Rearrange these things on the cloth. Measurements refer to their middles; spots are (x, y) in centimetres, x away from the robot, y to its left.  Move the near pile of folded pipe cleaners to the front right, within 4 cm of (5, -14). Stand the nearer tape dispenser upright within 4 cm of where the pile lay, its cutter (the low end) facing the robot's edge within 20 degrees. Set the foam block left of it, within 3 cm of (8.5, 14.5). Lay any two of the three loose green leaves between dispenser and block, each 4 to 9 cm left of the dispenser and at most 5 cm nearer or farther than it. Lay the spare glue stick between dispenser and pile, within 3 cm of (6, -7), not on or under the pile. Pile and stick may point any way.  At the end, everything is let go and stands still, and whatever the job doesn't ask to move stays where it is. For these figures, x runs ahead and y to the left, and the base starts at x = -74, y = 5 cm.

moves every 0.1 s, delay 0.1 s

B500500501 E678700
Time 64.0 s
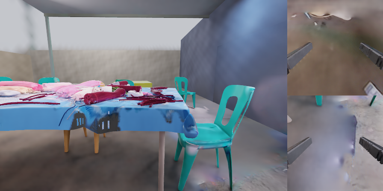C511 R600689382501568573600499500092e605647255 L408701370501567575600500499093e401649241 E507518

L502499502 E678700
L502499501 E635658
E564587
E516524
L502499500
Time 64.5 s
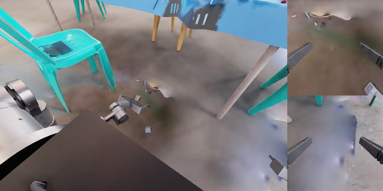C549 R666679296542568560582499443092e598637189 L502691396543567561581500442093e422639294 E535550

hold
R500492500e500493500 L500493500e500493500
R500486500e500486500 L500486500e500486500
R500482500e500483500 L500481500e500484500
R500483500e500482500 L500483500e501482500
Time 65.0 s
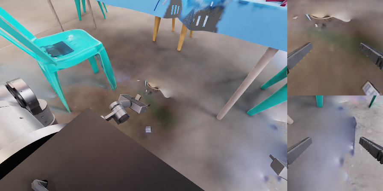C550 R663674294543568560582499442092e594632188 L499686395544567561581500441093e419635293 E535550

R500481500e500480500 L501481500e501480500
R500482500e500481500 L501482500e500481500
R500482500e500482500 L500482500e500482500
R500482500e500482500 L500482500e500482500
R500482500e500482500 L500482500e500482500
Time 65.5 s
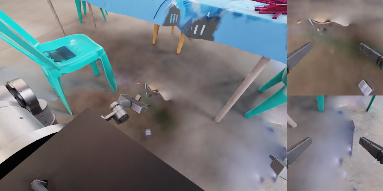C549 R663671294543568559581499442092e594629188 L500684395544567560581500441093e419632295 E535550

R500482500e500482500 L500482500e500482500
R500482500e500482500 L501482500e500482500
R500482500e500482500 L501482500e501482500
R500482500e500482500 L500482500e500482500
R500482500e500482500 L500482500e500482500
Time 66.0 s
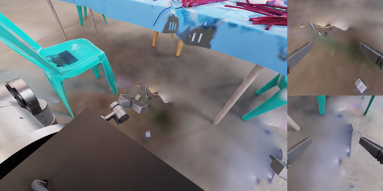C550 R666676292542568560582499443092e598635186 L501689392543567561581500442093e422637290 E535550

R500482500e500482500 L500481500e500482500
R500482500e500482500 L500482500e500482500
R500482500e500482500 L500482500e501482500
R500482500e500482500 L501482500e501482500
R500482500e500482500 L501482500e500482500
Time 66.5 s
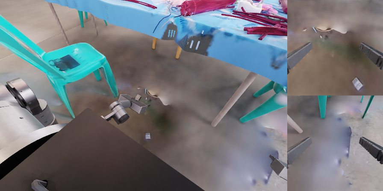C549 R668673295543568559582499442092e599632189 L504686396544567560581500441093e424634295 E535550

R500482500e500482500 L500482500e500482500
R500482500e500482500 L500482500e500482500
R500482500e500482500 L500482500e500482500
R500483500e500482500 L500481500e500482500
R500482500e500482500 L501482500e501482500
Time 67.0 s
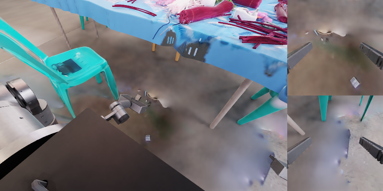C550 R663673293543568559581499442092e594631187 L500685394544567560581500441093e419634294 E535550

R500482500e500482500 L501482500e501482500
R500482500e500482500 L500481500e500482500
R500482500e500482500 L500482500e500482500
R500482500e500482500 L500482500e500482500
R501482500e500482500 L500482500e500482500
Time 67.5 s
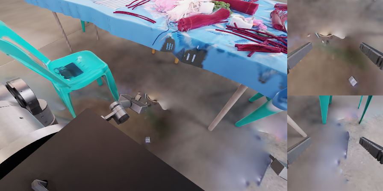C550 R667675294542568560582500443092e600634188 L502688393543567561582500442093e423636291 E535550

R500482500e500482500 L500482500e500482500
R500482500e500483500 L501482500e501483500
R500482500e500483500 L501482500e501483500
R500482500e500482500 L500482500e500482500
R500482500e500482500 L500482500e500482500
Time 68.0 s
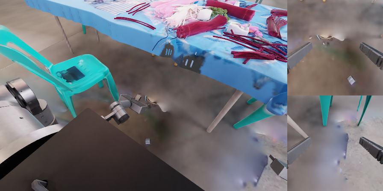C549 R662675298542568559582500442092e593633192 L497687398543567560581500442093e418635297 E535550

R500482500e500482500 L500482500e500482500
R500482500e500482500 L500482500e500482500
R500482500e500482500 L500482500e500482500
R500482500e500482500 L501482500e500482500
R500482500e500482500 L501482500e500482500
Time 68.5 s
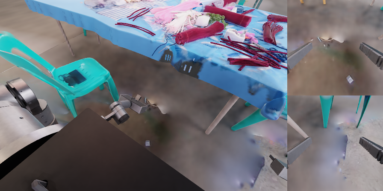C550 R663675293542568559582500442092e594633187 L499687393544567560581500441093e419635292 E535550

R500482500e500482500 L500482500e500482500
R500482500e500482500 L500482500e500482499
R500482500e500482500 L500482500e500482500
R500482500e500482500 L500482500e500482500
R500482500e500482500 L500482500e500482500
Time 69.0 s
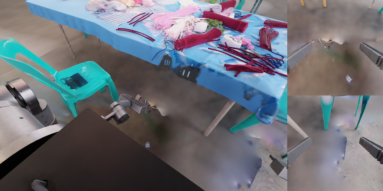C550 R666675294543568559581500442092e596633188 L502687395544567560581500441093e422636294 E535550

R500482500e500482500 L500482500e500482500
R500482500e500482500 L500482500e500482500
R500482500e500482500 L500482499e500482500
R500483500e500482500 L500482500e500482500
R500483500e500482500 L500482500e501482500
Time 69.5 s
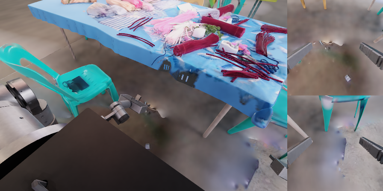C550 R664675296542568559582500442092e595634190 L499688396543567560581500442093e420636295 E535550

R500482500e500482500 L500482500e500482500
R500481500e500482500 L500483500e500482500
R500482500e500482500 L500482500e500482500
R500482500e500482500 L500482500e500482500
R500482500e500482500 L500482500e500482500
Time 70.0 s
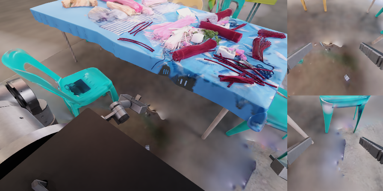C550 R662674290543568559581500441092e592632185 L500686393544567560580500440093e418635293 E535550

R500482500e500482500 L500482500e500482500
R500482500e500482500 L500482500e500482500
R500482500e500483500 L500482500e500483500
R500488500e500488500 L500488500e500489500
R500495500e500495500 L500496500e500495500
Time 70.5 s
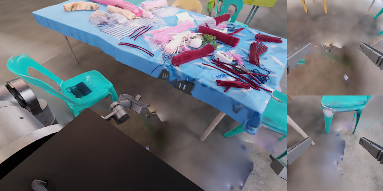C550 R663676297543568560582499442092e594634191 L499688398544566561581500441093e419637296 E535550

Re500498500 Le501498500
Re500498500 Le501498500
Re500498500 Le500498500
Re500498500 Le500498500
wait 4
R500493500e500493500 L500492500e500493500
R500486500e500486500 L500485500e500486500
R500482500e500482500 L500482500e500482500
R500482500e500482500 L500482500e500482500
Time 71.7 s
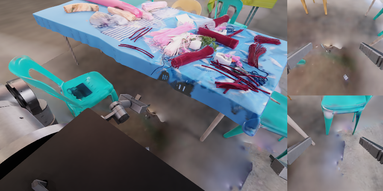C549 R664674295543568559581500442092e595632189 L501686397544567560581500441093e420635296 E536550

R500482500e500482500 L500482500e500482500
R500482500e500482500 L500482500e500482500
R500482500e500482500 L500482500e500482500
R500482500e500482500 L500482500e500482500
R500482500e500482500 L500482500e500482500
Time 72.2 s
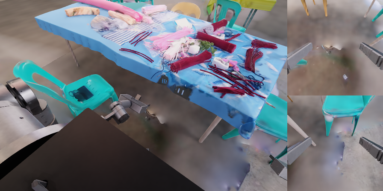C550 R665672292543568559581500442092e596630186 L502684393544567560581500441093e422633293 E536550

R500482500e500482500 L500482500e500482500
R501482500e500482500 L500483500e500482500
R500482500e500482500 L500482500e500482500
R500482500e500482499 L500482500e500482500
R500482500e500482500 L500482500e500482500
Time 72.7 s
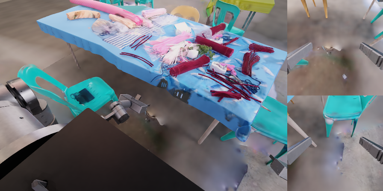C549 R663675299542568560582500443092e596633192 L498687397543567561582500443093e420635295 E536550

R500482500e500482500 L500482500e500482500
R500483500e500482500 L500482500e500482500
R500482500e500482500 L500482500e500482500
R500482500e500482500 L500482500e500482500
R500482500e500482500 L500482500e500482500
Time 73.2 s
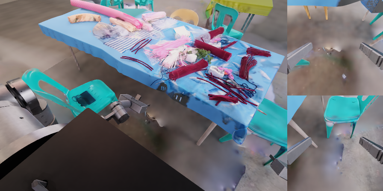C549 R664674297542568560582500443092e596632190 L499686396543567561581500442093e420635295 E536550

R500482500e500482500 L500482500e500482500
R500482500e500482500 L500482500e500482500
R500482500e500482500 L500482500e500482500
R500482500e500482500 L500482500e500482500
R500482500e500482500 L500482500e500482500
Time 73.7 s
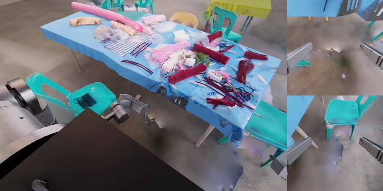C550 R663673292543568559581500442092e594632187 L500685394544567560581500441093e420634294 E536550

R500482500e500482500 L500482500e500482500
R500482500e500482500 L500482500e500482500
R500482500e500482500 L500482500e500482500
R500482500e500482500 L500482500e500482500
R500483500e500482500 L500482500e500482500
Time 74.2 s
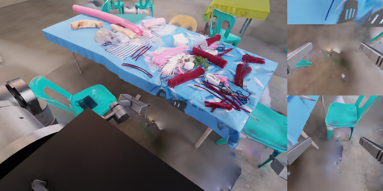C550 R664675293543568559581500442092e595633187 L501687395544567560581500441093e420636294 E536550

R500482500e500482500 L500482500e500482500
R500482500e500482500 L500482500e500482500
R500482500e500482500 L500482500e500482500
R500483500e500483500 L500483500e500483500
R500490500e500490500 L500490500e500490500
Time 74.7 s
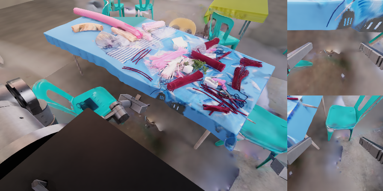C550 R661675290544568559580500441092e590634186 L499687394545567560580500440093e417637294 E536550

R500497500e500497500 L500497500e500497500
Re500500500 Le500500500
Re500500500 Le500500500
Re500500500 Le500500500
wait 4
L494495490497502503478
L488491480495505506478
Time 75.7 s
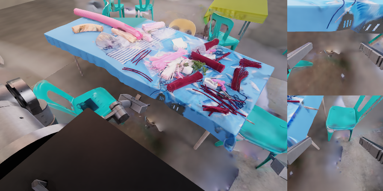C550 R660680295542568560582500443092e593638189 L495691392543568559581500442084e415641294 E536550

L481488469491509512486
L476484462488512516495
L475482460486514518500
L475482460485514520500
L475480461484515520500
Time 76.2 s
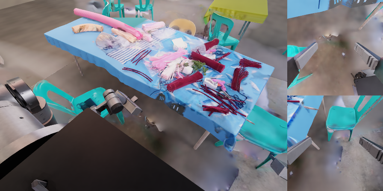C550 R660680295542568560582500443092e593638189 L483684372529590532566506425072e410638306 E536550

L475480461484515520500
L476480462486514519500
L476480462487513517500
L481483469491509512500
L486487476494506508500
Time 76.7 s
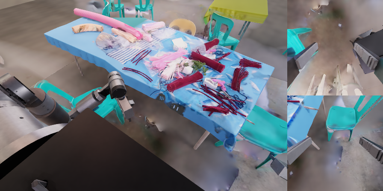C550 R660680295542568560582500443092e593638189 L470674353502600504545503410072e416634321 E536550

L492493488497503504500
L498498497
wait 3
B505500495
B510499489
B515499484
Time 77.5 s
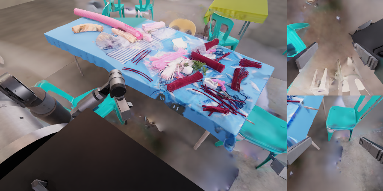C550 R661680295542568560582500443092e593638189 L469673349499600501541501409072e420633324 E536550

B518499482
B519499481
B519499480
B518499480
B518499480
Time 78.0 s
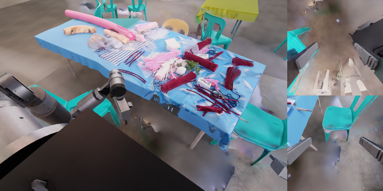C549 R667673299544568559581500441092e596631194 L476666358499600501539501408072e426626332 E536550

B518499480
B518499480
B518499480
B518499480
B519499480
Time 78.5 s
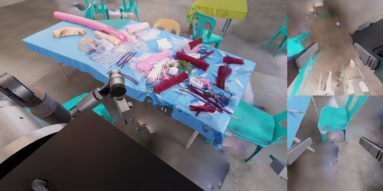C550 R661675290544568559580500441092e590633185 L470668349499600501539501408072e420628324 E536550

B519498480
B519498480
B519498480
B518499480
B518499480
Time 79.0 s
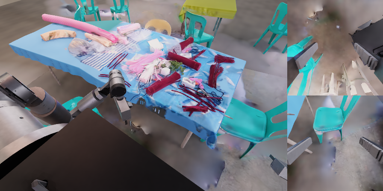C550 R661672292543568559581500441092e590630187 L470665350499600501539501408072e419625325 E536550

B518499480
B518499480
B519499480
B519499480
B519499480
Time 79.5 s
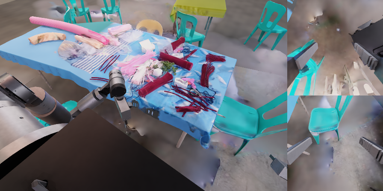C550 R661679294543568559581500441092e591637188 L470672351499600501540501408072e420632326 E536550

B518499480
B518499480
B518499480
B518499480
B519499480
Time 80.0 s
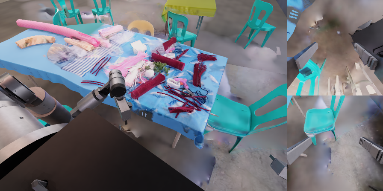C549 R665673294544568559580500440092e594632190 L475666354499600501539501408072e424627329 E536550

B519499480
B519499480
B519499480
B518499480
B518499480
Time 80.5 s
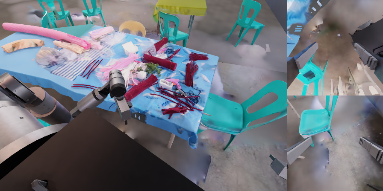C550 R669677292543568559581500441092e599636186 L478670349499600501540501408072e427631324 E536550

B518499480
B518499480
B519499480
B519499480
B519499480
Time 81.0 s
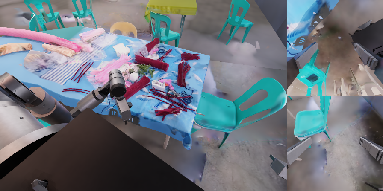C550 R665677291544568559580500441092e594635186 L475670350499600501539501408072e424630325 E536550

B519499480
B518499480
B518499480
B518499480
B518499480
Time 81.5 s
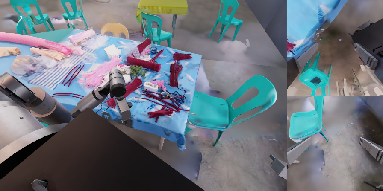C550 R663674294543568559581500441092e593633189 L472667352499600501540501408072e422628326 E536550

B519499481
B519499480
B519499480
B519499480
B519499480
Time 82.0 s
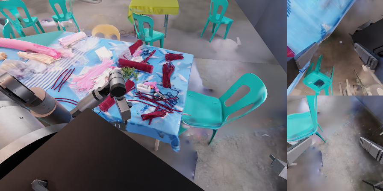C549 R660675290544568559581500441092e590634185 L470669349499600501539501408072e419629324 E536550

B519499480
B518499480
B518499480
B518499480
B518499480
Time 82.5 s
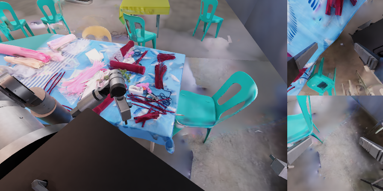C549 R667674292543568559581500441092e597632187 L476667350499600501540501408072e426627325 E536550

B519499480
B519499480
B519499480
B519499480
B519499480
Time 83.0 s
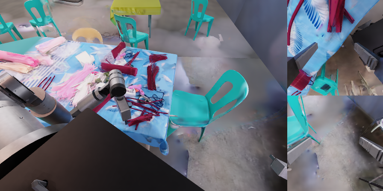C550 R663676295543568559581500442092e593635189 L472669352499600501540501408072e421630326 E536550

B518499480
B518499480
B518499480
B519499480
B519500480
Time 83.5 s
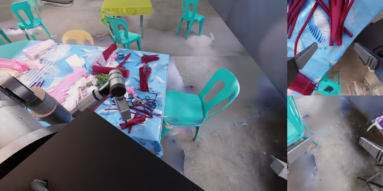C549 R664675293544568559581500441092e593634188 L473668352499600501539501408072e422628327 E536550

B519500480
B514500486
B508500491
hold
hold
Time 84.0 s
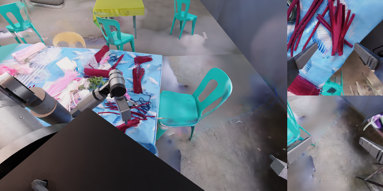C550 R664676292543568559581500441092e594634187 L473669349499600501540501408072e422629324 E536550

hold
hold
hold
L502509499500501500500
L504519498500502500500
L503528497499502500500
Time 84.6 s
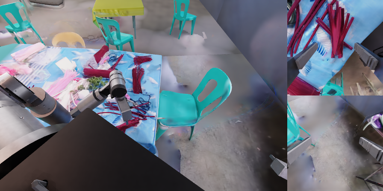C550 R664676292543568559581500442092e594634187 L474672349500600501539501408072e421630322 E536550

L502534498499502499500
L501530498
L499522499
L499515500
L499510500
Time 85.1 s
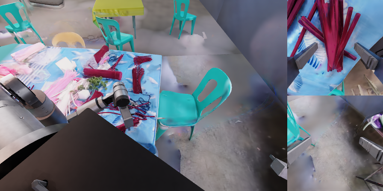C550 R664676292543568559581500442092e594634187 L475685348501600500537499407072e417631319 E536550

L500505500
L500501500
hold
hold
L500500500500500501460
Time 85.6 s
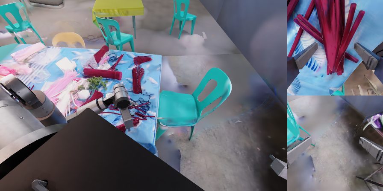C550 R664676292543568559581500442092e594634187 L475687348501600500537499407072e416631318 E536550

L500500500500500501460
L500499500500500500460
L500499500500500500460
L500500500500500500465
L500500500500500500470
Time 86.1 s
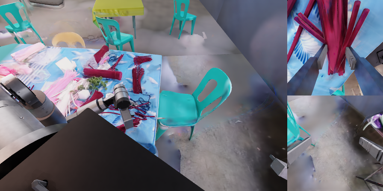C550 R664676292543568559581500442092e594634187 L475687348500600500537499407031e417631318 E536550

L500499500500500500470
L500499500500500500470
L500491500
L501482500
L503474504
L505469506
